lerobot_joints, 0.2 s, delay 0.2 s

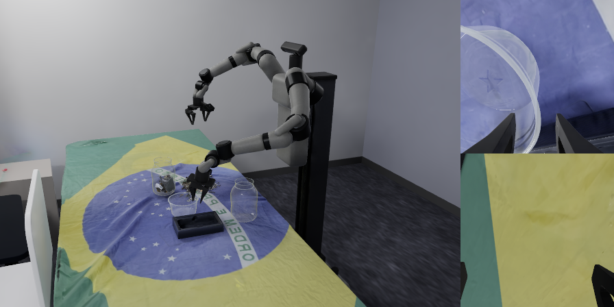R joints -54 97 -63 -96 -15 -34 -57, 306 -474 190, 0 -1 -100, 91 42 -1, 89. L joints -36 49 -44 -92 -34 -4 -64, 514 213 68, 18 -10 -98, -85 49 -21, 28. Camera 918 1697 822, -32 -88 -34, -94 34 0
{"right_j1.pos": -53.5, "right_j2.pos": 96.5, "right_j3.pos": -62.9, "right_j4.pos": -95.5, "right_j5.pos": -14.7, "right_j6.pos": -33.5, "right_j7.pos": -57.2, "right_grip.pos": 99, "left_j1.pos": -36.4, "left_j2.pos": 48.6, "left_j3.pos": -44.4, "left_j4.pos": -91.8, "left_j5.pos": -33.8, "left_j6.pos": -3.9, "left_j7.pos": -63.5, "left_grip.pos": 31}

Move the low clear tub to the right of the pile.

{"right_j1.pos": -53.5, "right_j2.pos": 96.5, "right_j3.pos": -62.9, "right_j4.pos": -95.5, "right_j5.pos": -14.7, "right_j6.pos": -33.5, "right_j7.pos": -57.2, "right_grip.pos": 99, "left_j1.pos": -35.6, "left_j2.pos": 47.0, "left_j3.pos": -44.3, "left_j4.pos": -90.1, "left_j5.pos": -34.9, "left_j6.pos": -4.2, "left_j7.pos": -62.8, "left_grip.pos": 15}
